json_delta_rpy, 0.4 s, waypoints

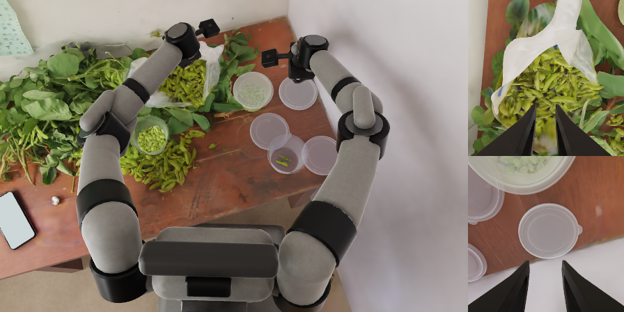R 547 -204 123, 1 -1 -100, 100 -1 1, 33. L 578 111 141, 13 -9 -99, -83 -55 -6, 20. Camera -27 -28 1186, 29 0 -96, 3 -100 1

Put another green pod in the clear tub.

{"right": {"position": {"x": -0.2, "y": -0.1, "z": 0.1}, "grip": 0.38}, "left": {"position": {"x": 20.6, "y": 2.7, "z": -69.7}, "rotation": {"roll": 0.2, "pitch": -1.0, "yaw": 1.3}, "grip": 0.24}}
